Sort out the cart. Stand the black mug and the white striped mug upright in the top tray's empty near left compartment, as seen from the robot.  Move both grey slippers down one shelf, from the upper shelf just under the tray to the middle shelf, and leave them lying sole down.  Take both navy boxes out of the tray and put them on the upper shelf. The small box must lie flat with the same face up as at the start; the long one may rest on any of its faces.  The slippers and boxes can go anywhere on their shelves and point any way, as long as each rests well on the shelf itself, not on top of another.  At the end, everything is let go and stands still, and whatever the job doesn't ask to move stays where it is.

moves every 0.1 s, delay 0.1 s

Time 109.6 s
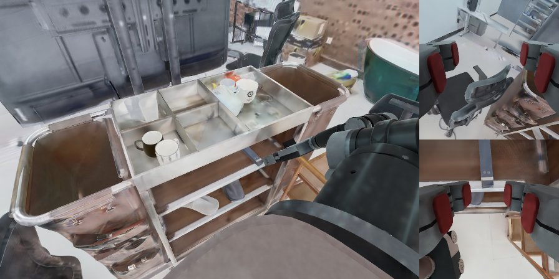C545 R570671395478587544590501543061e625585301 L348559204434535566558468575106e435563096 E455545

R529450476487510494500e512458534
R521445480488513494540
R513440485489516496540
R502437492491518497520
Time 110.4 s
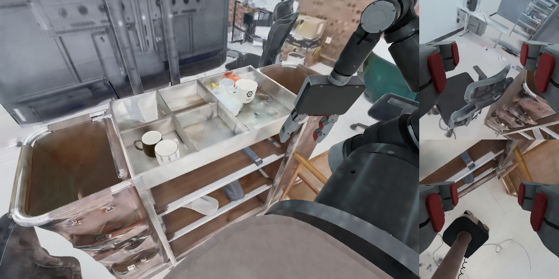C545 R578623382502598518600500490106e619554340 L348559204434535566558468575106e435563096 E455545

R456465523499528501500
R452479526499530501500
R447489529500529500500
R446498530500528500500
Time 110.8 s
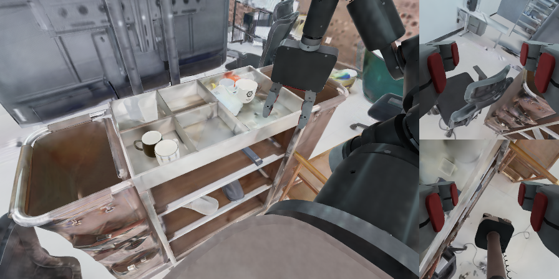C545 R557609394509599513581501442106e594541359 L348559204434535566557468575106e435563096 E455545

R448504532501528500500
R456507527501523499500
R463508522501518499500
R472507514500513500500
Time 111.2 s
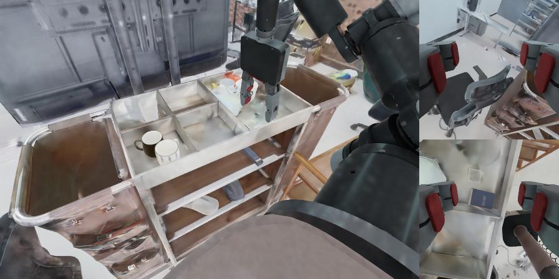C545 R537612406513599511555502417106e571536365 L348559204433535566557468575106e435563096 E455545

R481505509500508500500
R491502505500504499500
R498501500
hold
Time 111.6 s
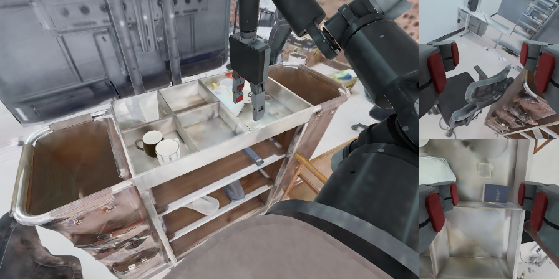C545 R533613409515598510548502412106e561535365 L348559204434535566557468575106e435563096 E455545

hold
hold
R500507500499500501460
R500514500498500502460
R501518500498500502460
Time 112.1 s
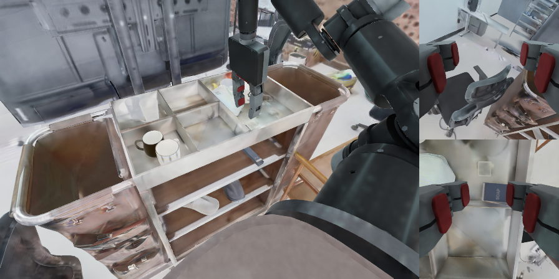C545 R532616409513599508549501413060e562537365 L348559204434535566557468575106e435563096 E455545

R500519500499501502463
R501518499499501502500
R502518499498501501500
R502519498498501501500
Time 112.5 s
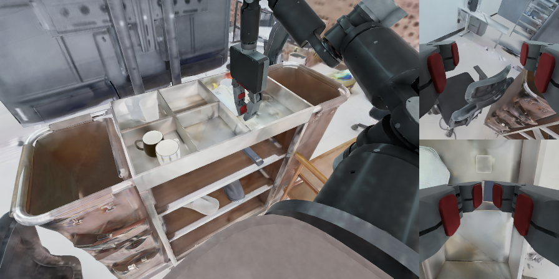C545 R532623409511599507548501412022e565541366 L348559204434535566557468575106e435563096 E455545

R501518497499501502500
R502517497
R502517497499500501500
R502516497
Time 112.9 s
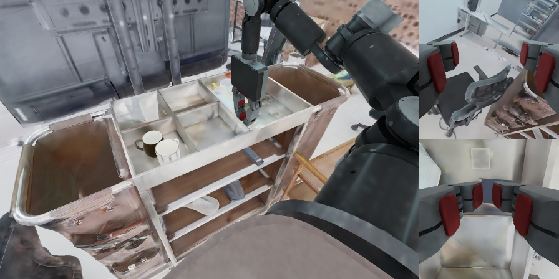C545 R532631408508600505547501412022e569545367 L348559204434535566557468575106e435563096 E455545

R502514498499501501500
R501507499
R501502499
hold
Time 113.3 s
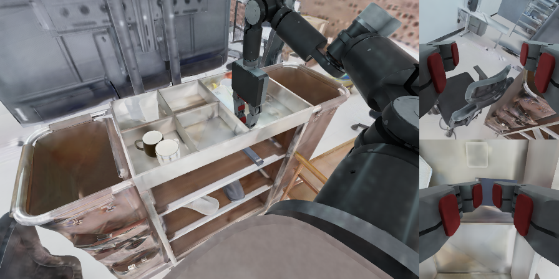C545 R532635407507600504547500411022e571547367 L348559204434535566557468575106e435563096 E455545

hold
hold
hold
hold
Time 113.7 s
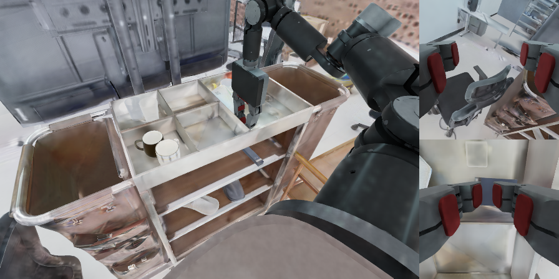C545 R532635407507600504546500411022e571547367 L348559204434535566557468575106e435563096 E455545

hold
hold
hold
hold
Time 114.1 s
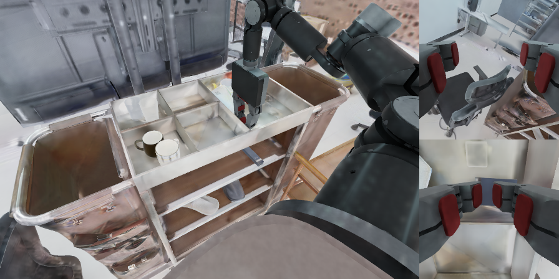C545 R532635407507600504546500411023e571547367 L348559204434535566557468575106e435563096 E455545

hold
hold
hold
hold
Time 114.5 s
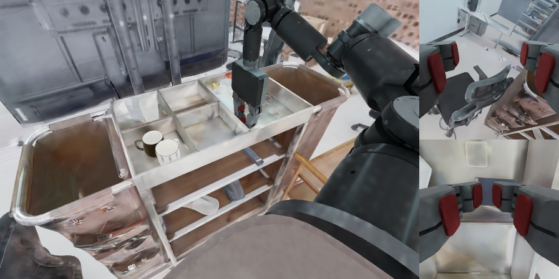C545 R532635407507600504546500411023e571547367 L348559204434535566557468575106e435563096 E455545

hold
hold
hold
hold
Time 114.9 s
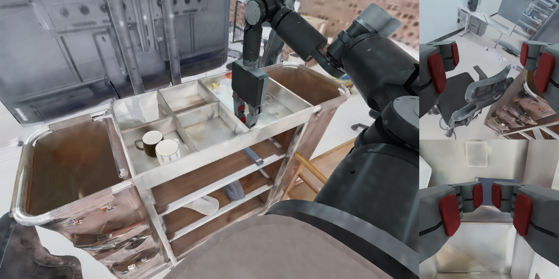C545 R532635407507600504546500411023e571547367 L348559204434535566557468575106e435563096 E455545

hold
hold
hold
hold
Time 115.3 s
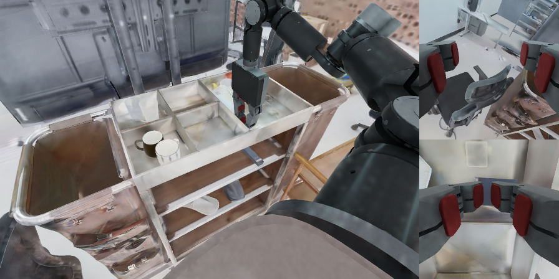C545 R532635407507600504546500411023e571547367 L348559204434535566557468575106e435563096 E455545

hold
hold
hold
hold
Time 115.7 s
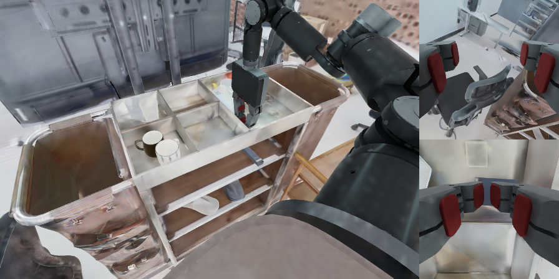C545 R532635407507600504546500411021e571547367 L348559204434535566557468575106e435563096 E455545

hold
hold
hold
hold
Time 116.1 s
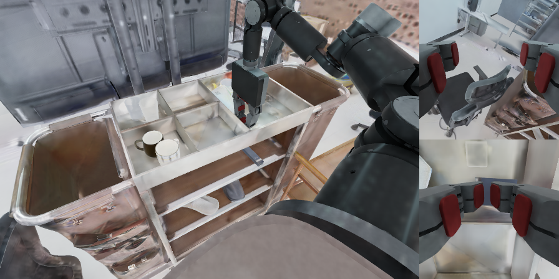C545 R532635407507600504546500411022e571547367 L348559204434535566557468575106e435563096 E455545

hold
hold
hold
hold
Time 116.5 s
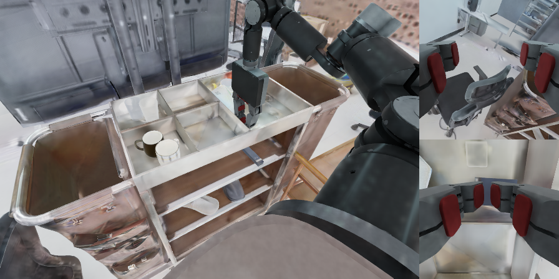C545 R532635407507600504546500411020e571547367 L348559204434535566557468575106e435563096 E455545

hold
hold
hold
hold
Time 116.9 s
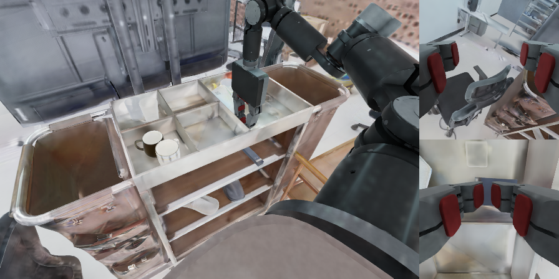C545 R532635407507600504546500411020e571547367 L348559204434535566557468575106e435563096 E455545

hold
hold
hold
hold
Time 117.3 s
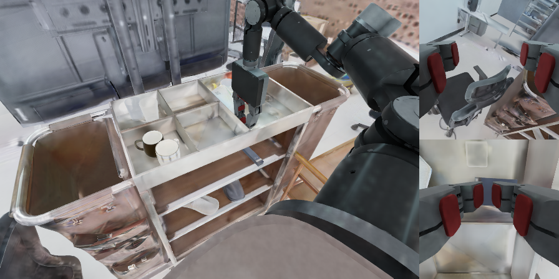C545 R532635407507600504546500411020e571547367 L348559204434535566557468575106e435563096 E455545

hold
hold
hold
hold
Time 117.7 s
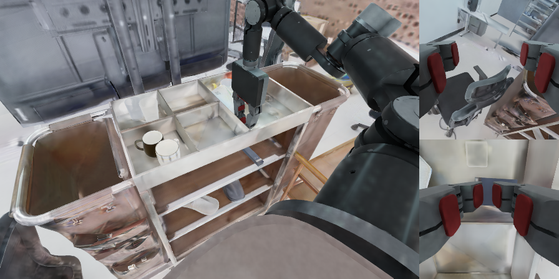C545 R532635407507600504546500411021e571547367 L348559204434535566557468575106e435563096 E455545

hold
hold
hold
hold
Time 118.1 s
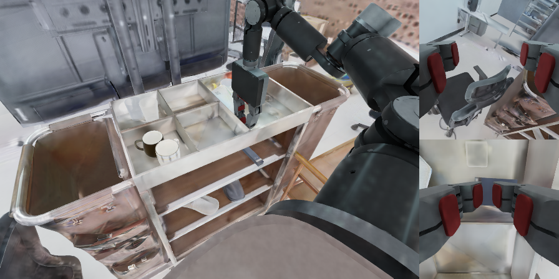C545 R532635407507600504546500411021e571547367 L348559204434535566557468575106e435563096 E455545

hold
hold
hold
hold
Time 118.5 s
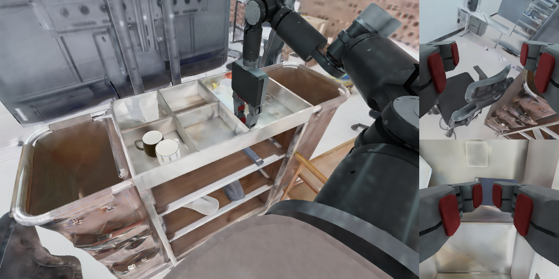C545 R532635407507600504546500411022e571547367 L348559204434535566557468575106e435563096 E455545

hold
hold
hold
hold
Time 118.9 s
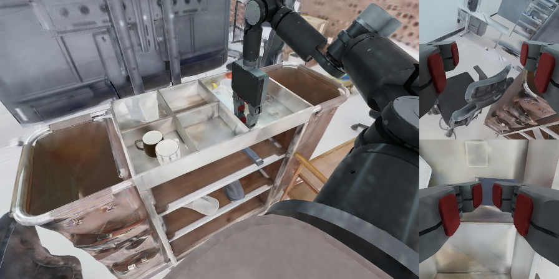C545 R532635407507600504546500411023e571547367 L348559204434535566557468575106e435563096 E455545

hold
hold
hold
hold
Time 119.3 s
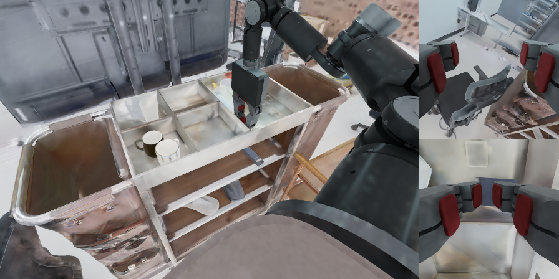C545 R532635407507600504546500411023e571547367 L348559204434535566557468575106e435563096 E455545

hold
hold
hold
hold
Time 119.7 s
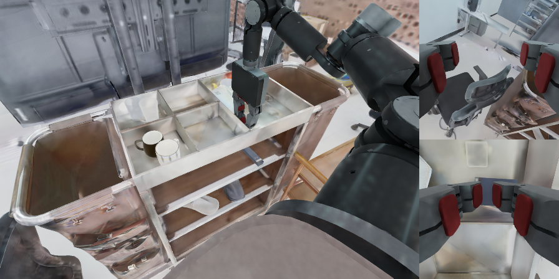C545 R532635407507600504546500411023e571547367 L348559204434535566557468575106e435563096 E455545

hold
hold
hold
hold
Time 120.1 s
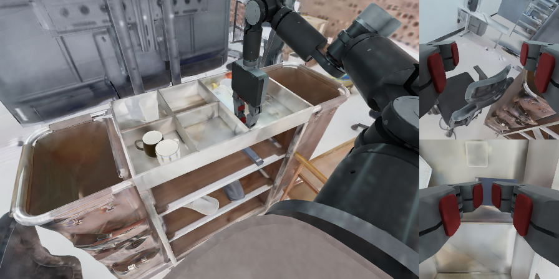C545 R532635407507600504546500411023e571547367 L348559204434535566557468575106e435563096 E455545

hold
hold
hold
hold
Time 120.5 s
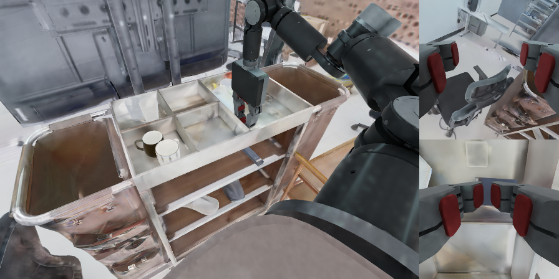C545 R532635407507600504546500411022e571547367 L348559204434535566557468575106e435563096 E455545

hold
hold
hold
hold
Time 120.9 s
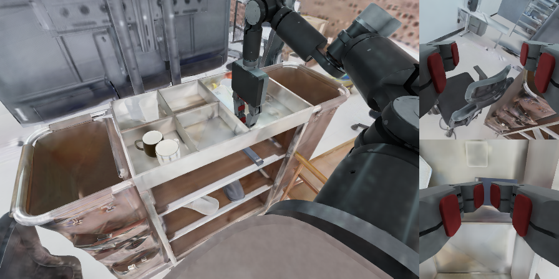C545 R532635407507600504546500411023e571547367 L348559204434535566557468575106e435563096 E455545

hold
hold
hold
hold
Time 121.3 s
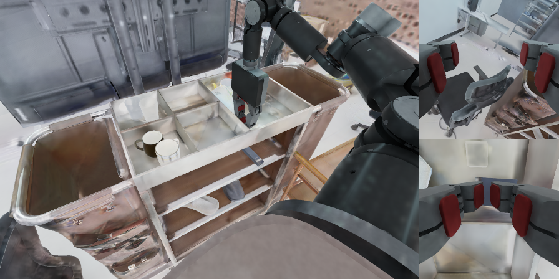C545 R532635407507600504546500411022e571547367 L348559204434535566557468575106e435563096 E455545

hold
hold
R501504500
R501504500
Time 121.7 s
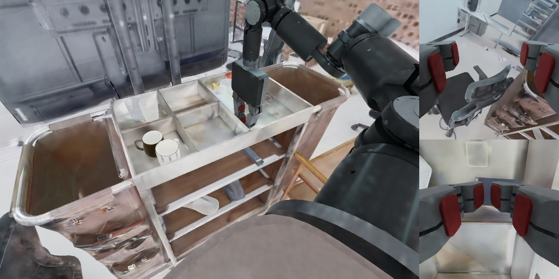C545 R532636407507600504547500411020e571547367 L348559204434535566557468575106e435563096 E455545

R501502500
hold
R500500502
R499500504
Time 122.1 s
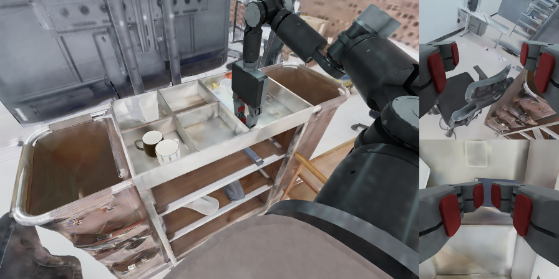C545 R533637407507600504546500411019e571548367 L348559204434535566557468575106e435563096 E455545

R498500505
R499500505
R499500504
R499500503
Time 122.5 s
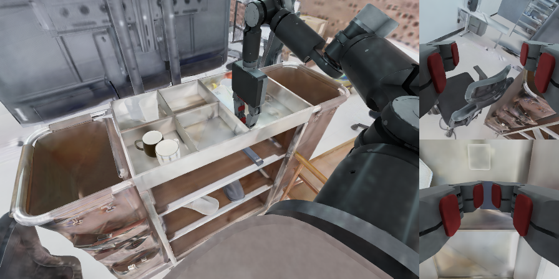C545 R533637409507600504546500411021e570548368 L348559204434535566557468575106e435563096 E455545

R499500502
R499499502
R499499503
R499500503
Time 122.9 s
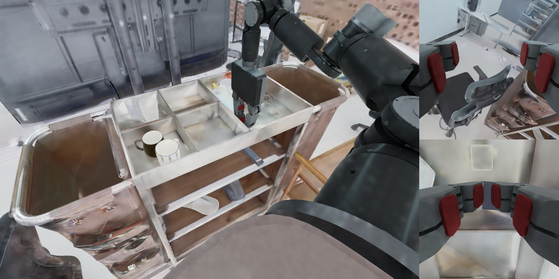C545 R533637410508600504546500411020e569547368 L348559204434535566557468575106e435563096 E455545

R500500503
R500500502
R499499502
R499499502
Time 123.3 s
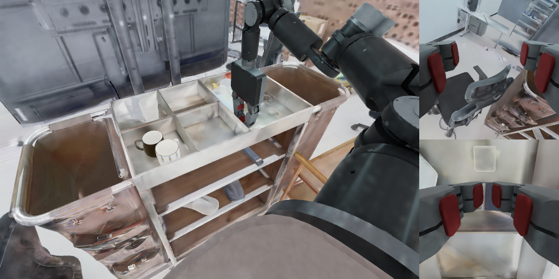C545 R532637411508600504546500411020e567547368 L348559204434535566557468575106e435563096 E455545

R499500502
R500500502
R500500502
R499500503
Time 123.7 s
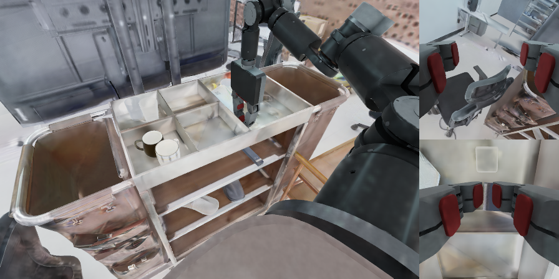C545 R532637412507600504546500411021e567547368 L348559204434535566557468575106e435563096 E455545

R499501503
R499501502
hold
hold
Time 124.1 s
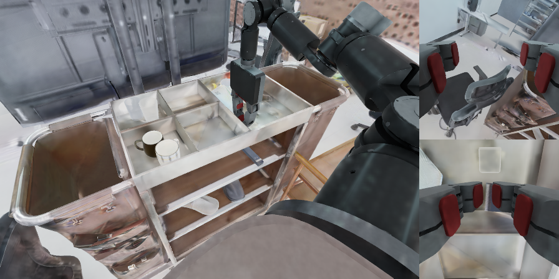C545 R532637413507600504546500411019e565547368 L348559204434535566557468575106e435563096 E455545

R500501501
hold
hold
hold
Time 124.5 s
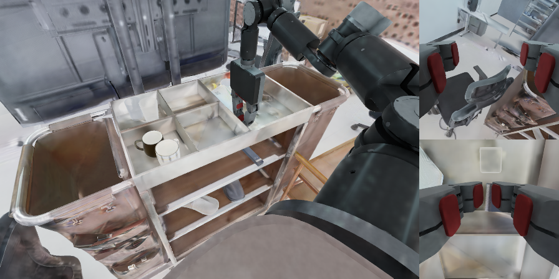C545 R532637414507600504546500411021e565547368 L348559204434535566557468575106e435563096 E455545

hold
hold
hold
hold
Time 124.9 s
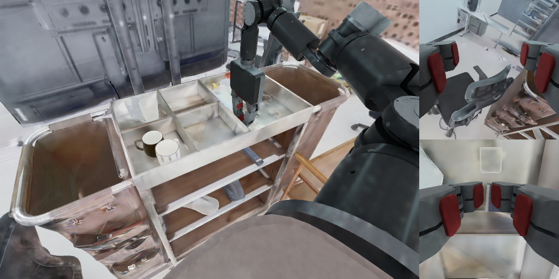C545 R532637414507600504546500411020e565547368 L348559204434535566557468575106e435563096 E455545

hold
hold
hold
hold
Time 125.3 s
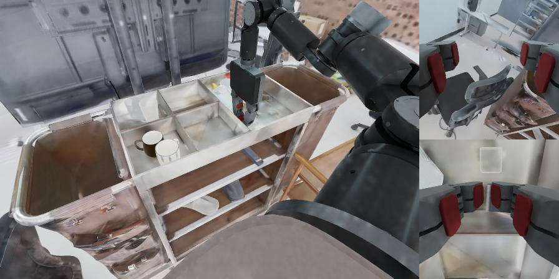C545 R532637414507600504546500411020e565547368 L348559204434535566557468575106e435563096 E455545

hold
hold
hold
hold
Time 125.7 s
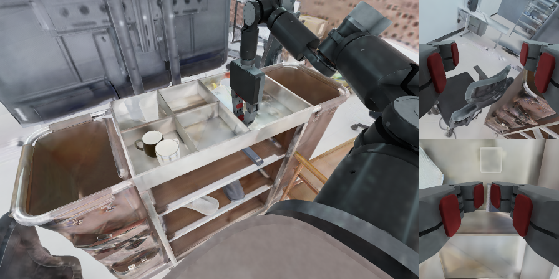C545 R532637414507600504546500411021e565547368 L348559204434535566557468575106e435563096 E455545

hold
hold
hold
hold
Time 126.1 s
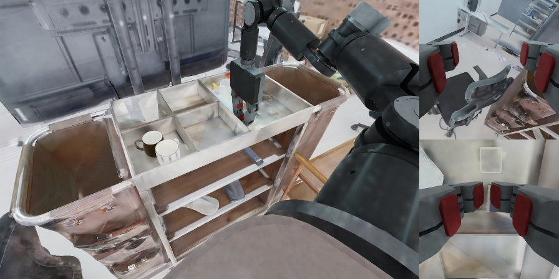C545 R532637414507600504546500411021e565547368 L348559204434535566557468575106e435563096 E455545

hold
hold
hold
hold
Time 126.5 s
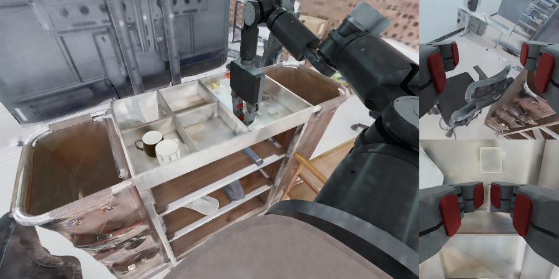C545 R532637414507600504546500411023e565547368 L348559204434535566557468575106e435563096 E455545

hold
hold
hold
hold
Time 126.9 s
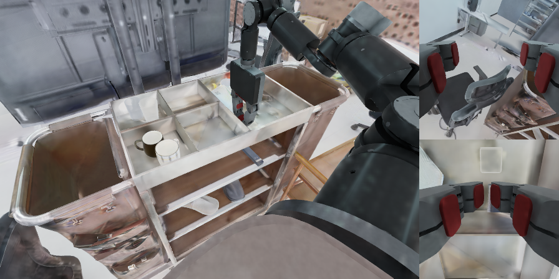C545 R532637414507600504546500411021e565547368 L348559204434535566557468575106e435563096 E455545

hold
hold
hold
hold
